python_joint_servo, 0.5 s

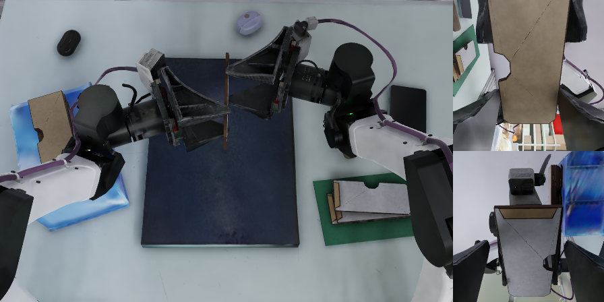R joints 18 115 65 49 -56 91, 401 -3 213, 27 96 -2, -4 -1 -100, 83. L joints -20 102 45 55 49 -90, 337 19 213, 35 -93 -1, 2 -1 100, 62. Camera -4 2 880, 39 1 -92, 2 -100 0
right.servo_j([0.323, 2.014, 1.135, 0.850, -0.975, 1.590])
right.gripper.move(0.083)
left.servo_j([-0.357, 1.775, 0.783, 0.959, 0.854, -1.573])
left.gripper.move(0.062)

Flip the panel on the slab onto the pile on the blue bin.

right.servo_j([0.211, 1.932, 1.077, 0.713, -1.097, 1.405])
right.gripper.move(0.084)
left.servo_j([-0.212, 1.606, 0.799, 0.548, 0.960, -1.362])
left.gripper.move(0.050)
